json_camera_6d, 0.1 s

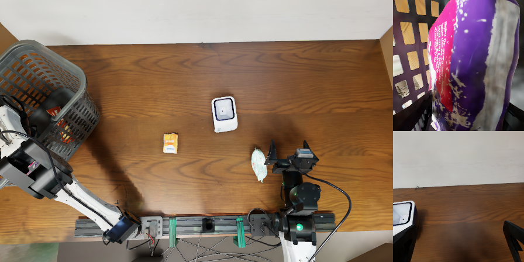R 288 40 787, 4 -91 40, 100 3 -3, 97. L -583 83 853, -31 66 68, 46 -53 72, 59. Camera 944, 0 -32 -95
{"right": {"position": [0.288, 0.040, 0.787], "rotation": [-0.020, -0.404, -0.914, 0.999, 0.029, -0.035], "gripper": 0.097}, "left": {"position": [-0.583, 0.083, 0.853], "rotation": [-0.834, -0.534, 0.136, 0.455, -0.529, 0.716], "gripper": 0.059}}

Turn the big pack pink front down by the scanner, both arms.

{"right": {"position": [0.288, 0.040, 0.786], "rotation": [-0.019, -0.403, -0.915, 0.999, 0.030, -0.034], "gripper": 0.097}, "left": {"position": [-0.580, 0.077, 0.849], "rotation": [-0.835, -0.532, 0.139, 0.463, -0.544, 0.700], "gripper": 0.054}}
